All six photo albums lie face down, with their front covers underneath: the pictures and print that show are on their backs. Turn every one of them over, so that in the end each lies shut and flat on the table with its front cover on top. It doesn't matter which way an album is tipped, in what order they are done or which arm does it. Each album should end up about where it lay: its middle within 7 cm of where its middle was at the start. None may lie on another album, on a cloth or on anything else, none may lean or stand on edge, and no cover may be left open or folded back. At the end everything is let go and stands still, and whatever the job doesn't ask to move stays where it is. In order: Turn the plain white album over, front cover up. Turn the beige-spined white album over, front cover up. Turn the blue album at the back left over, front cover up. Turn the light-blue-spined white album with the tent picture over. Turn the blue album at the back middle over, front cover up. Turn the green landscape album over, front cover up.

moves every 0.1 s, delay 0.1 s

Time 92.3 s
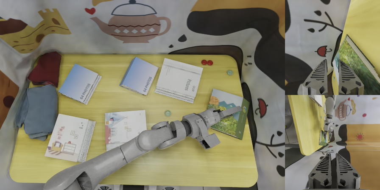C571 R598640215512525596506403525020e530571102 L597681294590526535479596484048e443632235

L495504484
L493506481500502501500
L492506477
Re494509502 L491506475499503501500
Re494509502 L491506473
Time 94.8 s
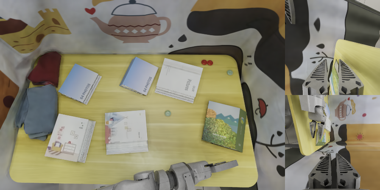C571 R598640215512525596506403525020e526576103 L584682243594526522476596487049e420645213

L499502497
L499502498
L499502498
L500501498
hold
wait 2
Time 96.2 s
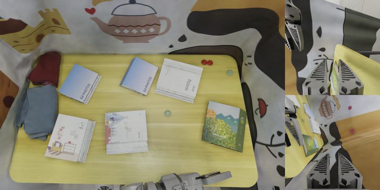C571 R599637235514511598537407505038e534588103 L574679233595524521478597489049e409644207

R496511569505503527517e533541509 L468504471500500498506
R496514569503503527512e532546515 L468506471500500498506
R495519569500503527517 L468513472501500498522
R496522569499504528512 L469515472501499498519
R496527569496506529513 L473521475500499499526
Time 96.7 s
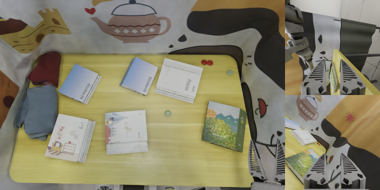C571 R599646268516514598576435497064e547611111 L559681219596519522482598491066e395641197

R496530570494506529508 L477523479500500499518
R495534570492507529505 L487524490500500500517
R495538570490509529500 L495523497500500500510
R494539565488510526500 L500512500500500500505
R495539559487510523500 L500504500e502502495
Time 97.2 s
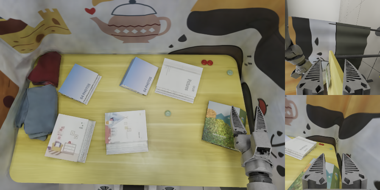C571 R598668299517538591598480490073e553640141 L552691212596518522484598491094e391639193

R496533546487508518500 Le500501495
R496528536488506514500 L501500497
R495526520493503508500 L501500497
R495524509498501503500
R496522501
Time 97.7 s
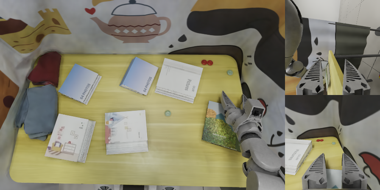C571 R598685316515557581598501481073e553652175 L552692213596518522483598491094e391639191

R498520499
R497513495
R496508492
R495504491
R495502491
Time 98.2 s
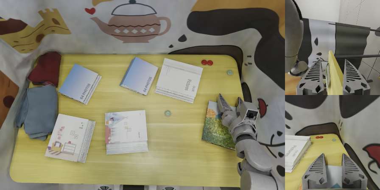C571 R598691315515557580598502480073e551652172 L552691212596518522484598491094e391639191

R496501490
R497501489
R498501485500501500500
R497501481500502501500
R498502476499503501500
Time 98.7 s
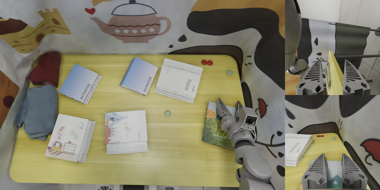C571 R596691310516557581598502480073e549651167 L552691212596518522483598491094e391639191

R498503473
R497504471499502500500e493492471
R496505470499503501500
R496505470499503501500
R495506470
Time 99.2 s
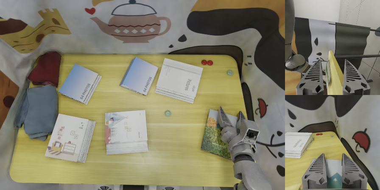C571 R596690298519556580597502475073e545648155 L552691212596518522483598491094e391639191

R496506469499502501500
R496506468498503501500
R497506468498503501500
R496506469498503501500
R495506469499502501500
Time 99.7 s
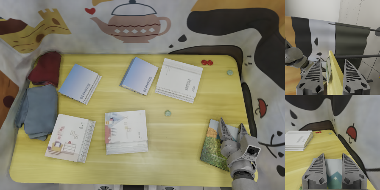C571 R595690285522556580596503471073e539642143 L552691212596518522483598491094e391639191

R495506469499502501500
R495507471498502501500
R495507473498502501500
R496506478e500484480
R497506482498502501500e504487483
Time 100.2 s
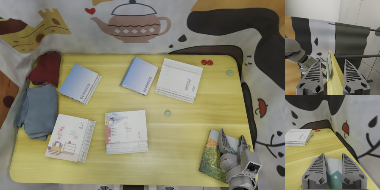C571 R594690273525556579595504468073e533635132 L552691212596518522483598491094e391639191

R496506489
R496506494
R496506496
R496506496
R496506497
R496506497
R496506497
R496506497
R496506497
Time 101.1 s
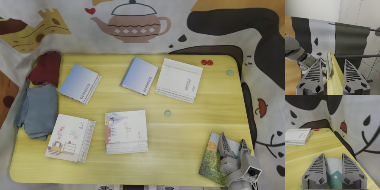C571 R594690271526556578594503466073e534633130 L552691212596518522483598491094e391639191

R496505497
R496505497
R497505497
R497505497
R497505498
R497504498
R497504498
R497504498
R497504498
R497504498
R497504498
R497504498
R501505505496500502500
R504506512493500504500
R503504508492500505500
R501501501492501504500
R501500493493501502500
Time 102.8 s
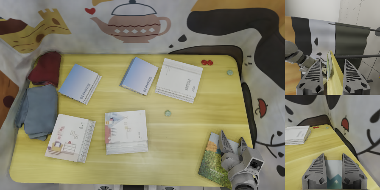C571 R594692272523565573594506466074e537639138 L552691212596518522483598492094e391639191

R500499489495502502500e505506510
R500499484497503501500
R500499481
R499500478500503500500
R499500478500503500500
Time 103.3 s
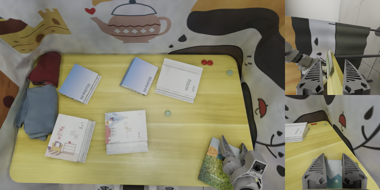C571 R594692266524570568592506462074e537640139 L552691212596518522483598492094e391639191

R499500478500503500500e498481474
R500500478500503500500e501480473
R500501481
R499501483499502500500
R498501488
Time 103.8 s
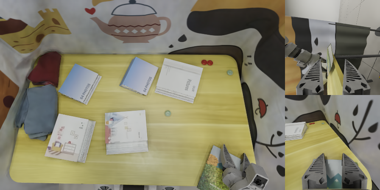C571 R594692257527569567591506458074e535631128 L552691212596518522483598492094e391639191

R499501491e505490488
R501501495e507493491
R500501497
hold
hold
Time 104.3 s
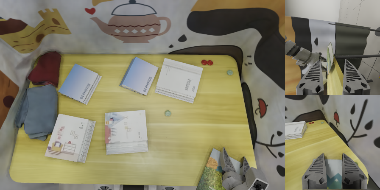C571 R593692254527570567590506457074e535628124 L552691212596518522483598492094e393640191

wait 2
L514502502500500499500
L527504504501500498500
L541504505501500497500
L548503506501500496500
R502494502e509502500 L550501507502500496500
R503488505e512507505 L548501507502500496500
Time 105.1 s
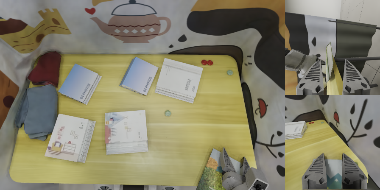C571 R593692254527570566590506457074e536627124 L567695214596515523486599492094e405646193

R503473505503498498500 L537499507501500497500
R502459504507496497500 L528498506501499497500
R502444500509493496500 L516498504501499498478
R502434497511492495500e510454463 L508498502501500499478
R501430497511492495500e507445462 L503497502501500499460
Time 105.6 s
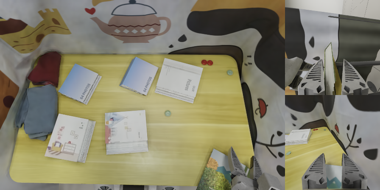C571 R595674254525563574593506463074e539621118 L581696216597511523490599493075e420651194

R501432495511492495500 L501497502501500500460
R500432496511491496500 L500497501501500499460
R501432495511492496500e492442478 L499499500501500499465
R501431496511492496500e491443482 L498500500500500499473
R502432495511492496500 L499497500500500498475
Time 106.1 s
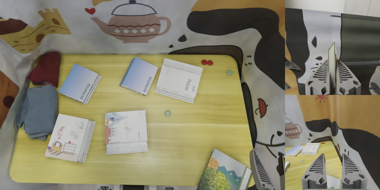C571 R595639253517545588598505479074e539596104 L582693217597508523493600495026e420651195

R502439495511493497500 L499490500501500496475
R504445495510494497500 L499483499501500495475
R504457497507496497500e496484498 L500481499501500495490
R502468498505497498500 L500480500501500495490
R500483500503498499500 L500486500501500497490
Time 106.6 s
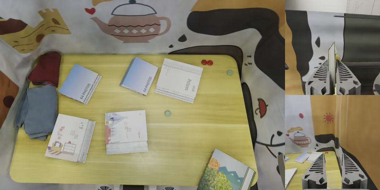C571 R596613252508530595599503490074e535582101 L582689216597503523498600496026e420651195

R500493500 L500493500
R499496501 L500496500
R499496501 L500497500
R499496501 L500497500
R499497501 L500497500
R499498501 L500497500
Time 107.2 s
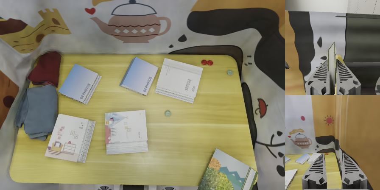C571 R596610251508529596600503491074e535581101 L582687216597501523500600496026e419650195

L500497500
hold
hold
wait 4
L500490502
L500481504500500499490
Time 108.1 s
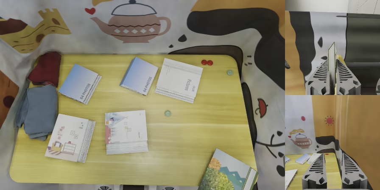C571 R596610251508528596600503491074e535581101 L582685216597500523500600497026e419650195

L499469509498499497490
L498462513497498495490
L498456514490499492490
L498457514482500489490
L498460517473501486490
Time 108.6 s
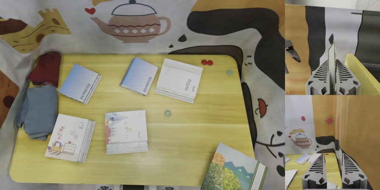C571 R596610251508528596600503491074e535581101 L581667222596493526510599486026e416650195

L498463517467502485490
L499467520461503483490
L499471521456504481490
L499479525453506481490
L499483526452507481490e512504488
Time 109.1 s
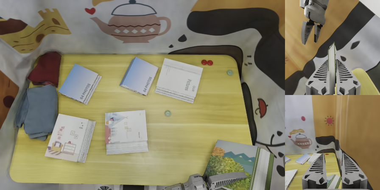C571 R596610252508528596600502491074e535581101 L579650235594485531534560428025e416650193

L498488528451507482490e513504485
L498492525451507482490
L498500527451506484490
L499504528451506485490
L499508527450506485490
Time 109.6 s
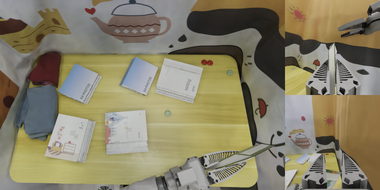C571 R596610252508528596600502491074e535581101 L577647252593486535530470409026e422652188

L499511527449506486490
L499517525450504488490e517502484
L500521524452502490490e523502483
L502527520456500493490
L502532519461499497490
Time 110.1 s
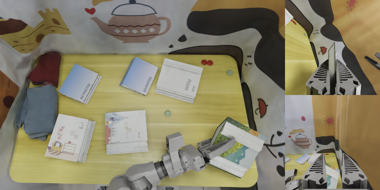C571 R596610252508528596600502491074e535581101 L575659268593500538514407467025e428652183

L501534518470497501490
L501533517477497503490
L500531516485497505490
L500528516491497506490
L500521515495498505490
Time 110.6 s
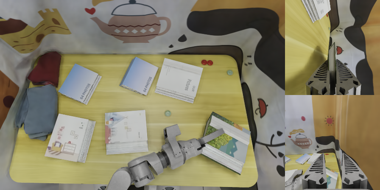C571 R596610252508528596600502491074e535581101 L575678276590523538521403510025e437652183

L499517515497498504490
L499510513
L498510512499498502490
L497508509499499502535
L497505507499499501535e496500508
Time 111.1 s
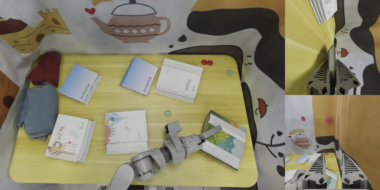C571 R596610252508528596600502491074e535581101 L576684280588529538525404514027e440652186

L499503505500499501529e495500508
L499506505500499502508
L498508505500499502506
L497508504499499502506
L497508504499499502506
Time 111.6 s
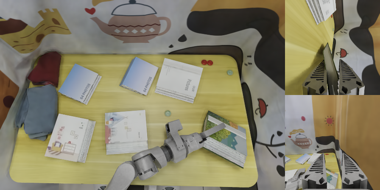C571 R596610252508528596600502491074e535581101 L577682281588528538524404514053e439652189

L497508504499499502505
L497508503500499502505
L496509503500499502505
L496509503499499502505
L496509503499499502505
L496509503499499502505
L496508503500499502505
L496508503500499502505
L496509503499499502505
L496509503499499502505
L496509503500499502505
L496509503500499502505
R501516502497501500486 L496509503499499502505
R502533505494503501486 L496509503499499502505
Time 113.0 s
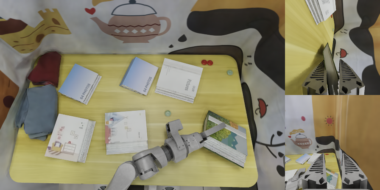C571 R597610252508529595600502491070e537582101 L577682281588528538524404514054e439652189

R502552507491504502469 L496509503
R502562509489504502478 L496509503
R501565510488504503467 L496509502
R501566510488504503479 L496509502
R501566510488504502477 L496509502
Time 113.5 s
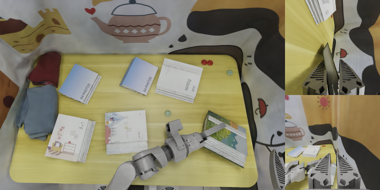C571 R599637255515544588598503482016e549593103 L577682281588528538524404514055e439652189

R502566510488504502489 L496509502
R501559510489503502500 L496509502
R501553509490503502500 L496509502
R500540507493502502500 L496509502
R500530506495501502500e517516515 L496509502
